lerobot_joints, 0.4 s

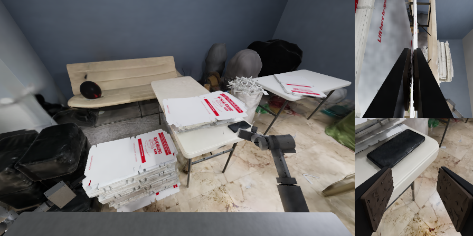R joints 99 -113 -75 -112 -24 66 26, 591 -440 99, 72 -37 -59, -46 -89 0, 44. L joints 74 82 -165 -3 -85 85 56, 441 617 -157, 85 -51 -10, 6 -8 99, 2. Torso joints 149. Base. Camera 80 0 646, 77 0 -63, 0 -100 0
{"right_j1.pos": 99.2, "right_j2.pos": -113.4, "right_j3.pos": -74.7, "right_j4.pos": -112.0, "right_j5.pos": -24.2, "right_j6.pos": 66.3, "right_j7.pos": 26.3, "right_grip.pos": 56, "left_j1.pos": 73.9, "left_j2.pos": 81.7, "left_j3.pos": -165.1, "left_j4.pos": -2.9, "left_j5.pos": -85.5, "left_j6.pos": 84.7, "left_j7.pos": 55.6, "left_grip.pos": 2, "t1.pos": 149.4, "forward.pos": 0.0, "left.pos": 0.0, "turn_left.pos": 0.0}

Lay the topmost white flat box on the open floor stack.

{"right_j1.pos": 101.9, "right_j2.pos": -113.2, "right_j3.pos": -73.4, "right_j4.pos": -115.5, "right_j5.pos": -23.6, "right_j6.pos": 71.5, "right_j7.pos": 23.4, "right_grip.pos": 56, "left_j1.pos": 73.7, "left_j2.pos": 81.4, "left_j3.pos": -165.1, "left_j4.pos": -2.9, "left_j5.pos": -85.5, "left_j6.pos": 85.5, "left_j7.pos": 55.5, "left_grip.pos": 0, "t1.pos": 117.6, "forward.pos": 0.0, "left.pos": 0.0, "turn_left.pos": 0.0}
